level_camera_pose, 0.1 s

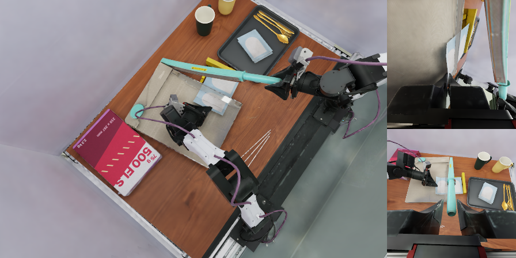R 252 677 314, -82 38 43, 47 0 88, 37. L 58 894 294, 42 50 76, 24 -86 45, 1. Camera 954, 0 97 22, 100 0 0
R563669329418538543547500588037 L514723324542550576524414545001

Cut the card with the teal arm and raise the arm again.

R563669329418538543547500588036 L515724324543551575524414545000
